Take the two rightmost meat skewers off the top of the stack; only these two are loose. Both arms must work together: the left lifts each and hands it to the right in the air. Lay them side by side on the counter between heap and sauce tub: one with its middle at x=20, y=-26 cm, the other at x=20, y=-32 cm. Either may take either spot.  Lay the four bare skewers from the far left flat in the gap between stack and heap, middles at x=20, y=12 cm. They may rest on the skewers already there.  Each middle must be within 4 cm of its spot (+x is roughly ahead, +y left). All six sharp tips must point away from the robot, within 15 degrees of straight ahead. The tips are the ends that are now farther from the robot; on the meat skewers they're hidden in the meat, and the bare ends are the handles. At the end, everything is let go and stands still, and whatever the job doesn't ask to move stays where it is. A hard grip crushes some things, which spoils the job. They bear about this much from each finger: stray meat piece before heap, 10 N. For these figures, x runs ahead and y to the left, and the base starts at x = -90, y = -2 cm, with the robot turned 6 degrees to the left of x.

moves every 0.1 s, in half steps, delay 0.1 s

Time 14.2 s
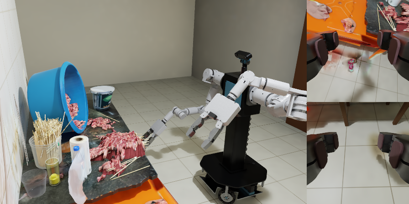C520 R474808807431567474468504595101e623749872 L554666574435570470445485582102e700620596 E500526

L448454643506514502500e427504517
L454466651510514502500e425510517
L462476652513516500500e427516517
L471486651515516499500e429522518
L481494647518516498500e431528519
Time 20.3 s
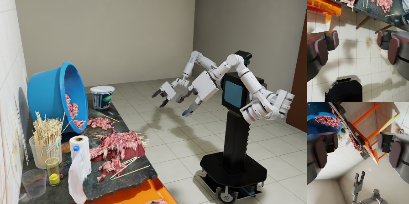C520 R509708829454519413563576483101e609624943 L546661662439576521471453583102e658638608 E500526

R485480494504496495500e489474483
R482474491504494495500e489470479
R482470487505494493500e486466475
R481468482505494491500e485462471
R478464479507494492500e484460468
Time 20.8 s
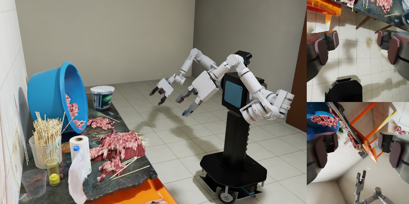C520 R504701826459525412569572489101e606616937 L546661662439576521471453583102e658638608 E500526

R478464474507494492500e484460464
R480460467508492490500e481458461
R482460463509492488500e480456456
R482458457511494489500e480456450
R483458449511494489500e481456448
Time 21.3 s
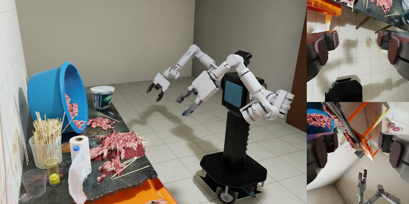C520 R499691817468535412577564497101e601605927 L546661662439576521471453583102e658638608 E500526

R486456441511494487500e479458443
R490460434512496485500e479460441
R492458429511496487500e481462437
R495458423511496487500e478464434
R499462416512498485500e479466430
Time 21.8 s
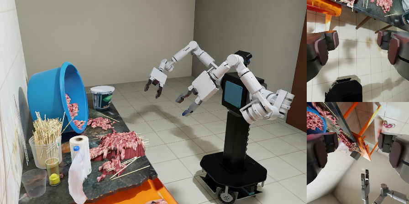C520 R496680800476548415585552505101e596595911 L546661663439576521471453583102e658638608 E500526

R506462410510498485500e482470429
R510464405510498485500e482474429
R513468402512500485500e482476427
R519470398511502487500e487478427
R524472396509502486500e489480427
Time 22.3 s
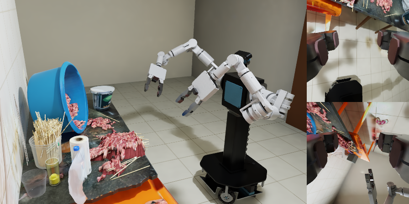C520 R499670775484558420592538509101e592588893 L546661662439576521471453583102e658638608 E500526

R529474395509502486500e488486425
R533478395507502486500e489488427
R537478396507504486500e492492431
R540482400507504486500e494494431
R544482401505504487500e497494435
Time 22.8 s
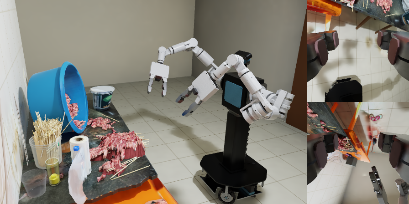C520 R508664748490565425597523507101e589585875 L546661662439576521471453583102e658638608 E500526

R547486404505506487500e500496438
R547486409504506489500e500498442
R548488413504504491500e499500446
R547490419502504490500e500502449
R544490427502506488500e501504451
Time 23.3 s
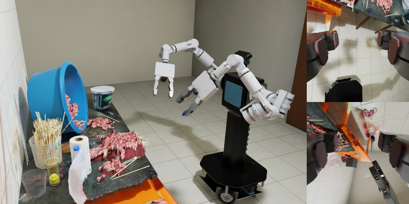C520 R520660725493569427599511501101e589585860 L546661662439576521471453583102e658638608 E500526

R542492434502506490500e500504455
R540494440501504492500e501504462
R535496451501502492500e500504466
R530496460502502494500e502504471
R525496469502504494500e502502477
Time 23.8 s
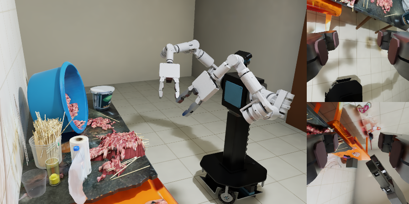C520 R529659711496570429600503497101e589586851 L547661662439576521471453583102e658638608 E500526

R520496475e501502485
R509500486e501500492
R504500495e501500496
hold
hold
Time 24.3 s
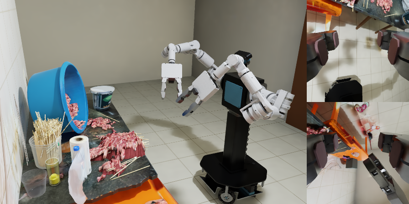C520 R532659707497570429600501496101e589586848 L547661662439576521471453583102e658638608 E500526

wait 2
B505501499
B510501498
B515502498
B518502498
B519502497
B520502497
B520502498
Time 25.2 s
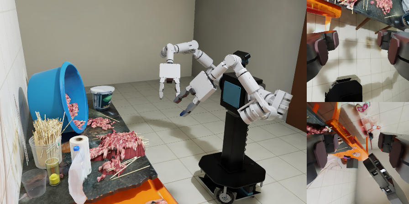C520 R527659706496570429600501496101e585586847 L541661661439576522471453583102e653638606 E500526

B520503498
B520503498
B520503498
B520503498
B520503498
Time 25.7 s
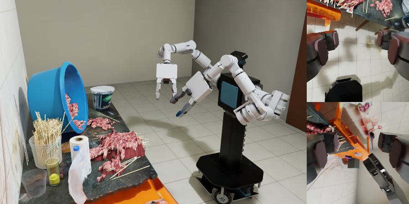C520 R521659704496570429600501495101e580586845 L535661659439576522471453584102e646638604 E500526

B520503497
B520502498
B520502498
B519502498
B519503498
